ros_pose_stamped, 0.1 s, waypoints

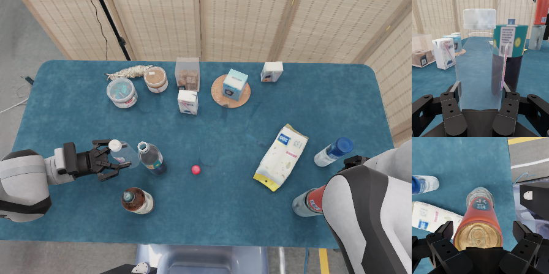R 346 -325 252, -2 1 -100, -99 12 2, 85. L 443 272 77, 40 -89 -22, -91 -40 0, 55. Camera 235 -28 840, 36 5 -93, 10 -99 -1
right_pose: {position: {x: 0.3457, y: -0.3246, z: 0.2520}, orientation: {x: 0.662, y: -0.750, z: -0.011, w: 0.003}}
right_gripper: {position: 0.0849}
left_pose: {position: {x: 0.4431, y: 0.2719, z: 0.0770}, orientation: {x: 0.653, y: -0.426, z: 0.525, w: 0.341}}
left_gripper: {position: 0.0549}

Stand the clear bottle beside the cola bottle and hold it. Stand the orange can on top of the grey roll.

right_pose: {position: {x: 0.3494, y: -0.3198, z: 0.3048}, orientation: {x: 0.662, y: -0.750, z: -0.010, w: 0.002}}
left_pose: {position: {x: 0.4392, y: 0.2728, z: 0.0726}, orientation: {x: 0.661, y: -0.437, z: 0.510, w: 0.334}}
left_gripper: {position: 0.0157}
